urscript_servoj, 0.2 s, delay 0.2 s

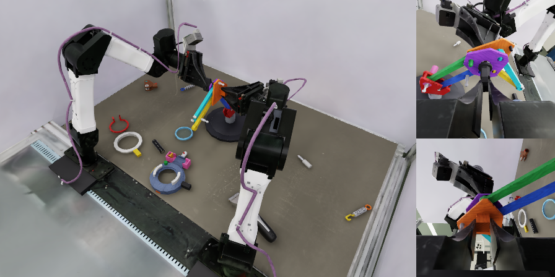R joints 18 109 60 50 -58 89, 379 -11 228, 24 97 0, 1 0 -100, 21. L joints -9 107 65 45 81 -27, 375 72 228, 0 -100 0, -90 0 43, 9. Camera -230 -399 776, 54 42 -73, 60 -80 -1
servoj([0.3171, 1.9107, 1.0531, 0.8686, -1.0050, 1.5496]) # right
rq_move(193) # right
servoj([-0.1560, 1.8731, 1.1321, 0.7845, 1.4134, -0.4752]) # left
rq_move(230) # left

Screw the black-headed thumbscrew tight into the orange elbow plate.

servoj([0.3171, 1.9108, 1.0531, 0.8686, -1.0065, 1.5467]) # right
rq_move(253) # right
servoj([-0.1690, 1.7744, 0.9905, 0.8363, 1.4040, 0.4601]) # left
rq_move(255) # left
